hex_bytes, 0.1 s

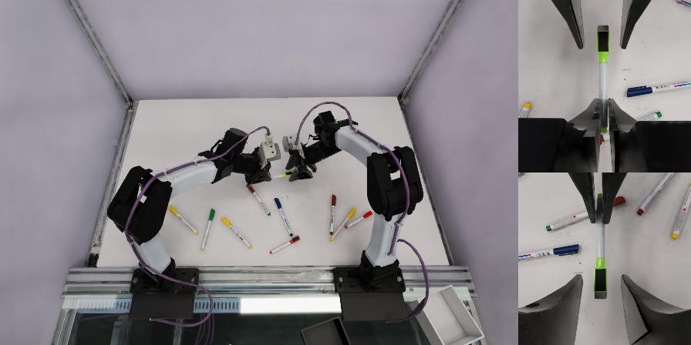R 86 860 496, -82 54 -17, -19 1 98, 42. L 17 857 481, 82 56 15, 19 -2 -98, 8. Camera 960, -1 87 50, 100 2 0

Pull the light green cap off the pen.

80080080080080080087C800800800800800800FFF
